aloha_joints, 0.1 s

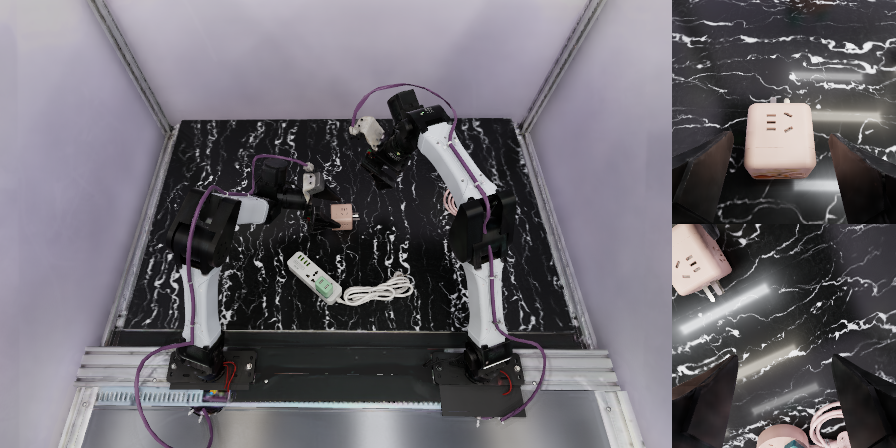R joints 20 127 125 -66 -20 -43, 453 -104 146, 22 44 -87, 91 -41 3, 77. L joints -18 122 66 25 68 28, 391 21 65, 1 -98 -20, -100 -2 2, 82. Camera -161 1 955, 50 2 -87, 1 -100 -2
[-0.318, 2.128, 1.151, 0.429, 1.192, 0.489, 0.95, 0.347, 2.223, 2.187, -1.152, -0.344, -0.745, 0.89]

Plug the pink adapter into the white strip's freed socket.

[-0.322, 2.182, 1.109, 0.560, 1.162, 0.459, 0.95, 0.347, 2.234, 2.198, -1.162, -0.346, -0.745, 0.89]
